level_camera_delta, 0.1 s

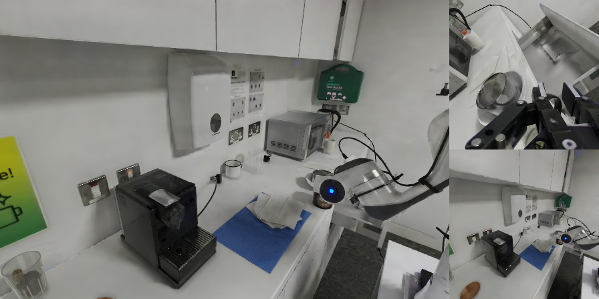R 511 466 784, 59 38 71, 45 58 -68, 25. Camera 600, 0 36 93, 100 0 0

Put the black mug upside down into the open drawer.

R505526488510488478499
